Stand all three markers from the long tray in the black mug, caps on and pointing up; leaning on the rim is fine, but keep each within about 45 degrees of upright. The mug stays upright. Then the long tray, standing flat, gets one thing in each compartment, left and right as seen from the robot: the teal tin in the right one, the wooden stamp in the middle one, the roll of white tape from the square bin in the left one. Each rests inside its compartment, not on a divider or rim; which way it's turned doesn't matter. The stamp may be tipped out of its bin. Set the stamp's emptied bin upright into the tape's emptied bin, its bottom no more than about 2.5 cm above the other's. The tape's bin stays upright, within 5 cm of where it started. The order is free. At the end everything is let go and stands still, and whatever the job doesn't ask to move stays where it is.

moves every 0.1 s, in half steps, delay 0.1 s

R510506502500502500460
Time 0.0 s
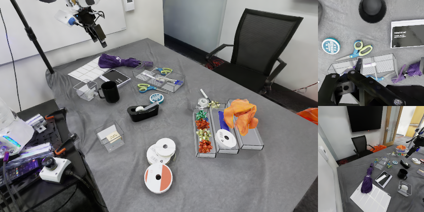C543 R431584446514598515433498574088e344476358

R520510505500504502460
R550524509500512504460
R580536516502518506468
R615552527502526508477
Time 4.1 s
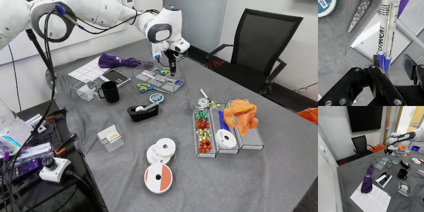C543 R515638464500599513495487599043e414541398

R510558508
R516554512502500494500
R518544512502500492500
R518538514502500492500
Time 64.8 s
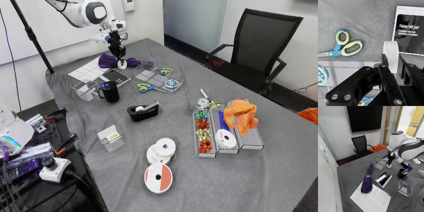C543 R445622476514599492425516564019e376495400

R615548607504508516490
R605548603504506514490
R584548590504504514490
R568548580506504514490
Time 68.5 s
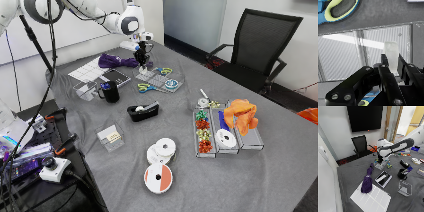C543 R469645495503600492428507569019e396532416

R516524518504502494490
R516520516506502494490
R516514516506502494490
R516510516504502494490
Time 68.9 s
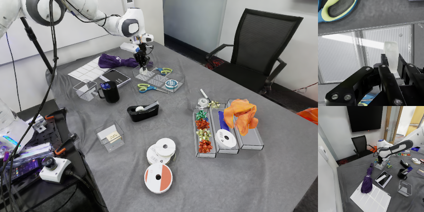C543 R469648495503600493428507569019e396534417

R514506514504502494516
R514504514504502494516
R514506514504502494516
R512506512502502496509
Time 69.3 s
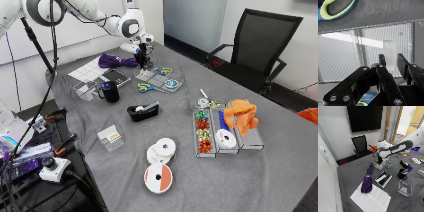C543 R470648496504600494428507569030e396534417

R508506508
R506504504
R504502502
hold
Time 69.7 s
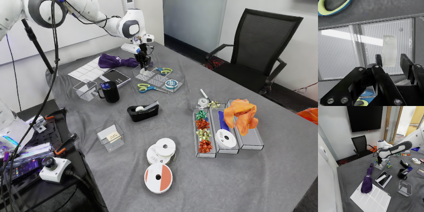C543 R471649497504600495429507570035e397536417

hold
hold
hold
hold
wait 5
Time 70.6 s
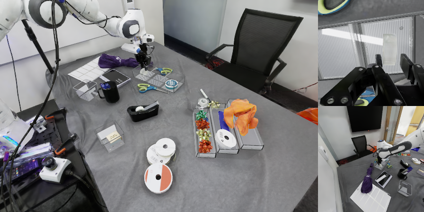C543 R471649498505600495429507570035e396536417

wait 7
R498484498
R498468498
R496436490500504498500
R494406482500506498500
R482410434498522492488
R469426389496536488488
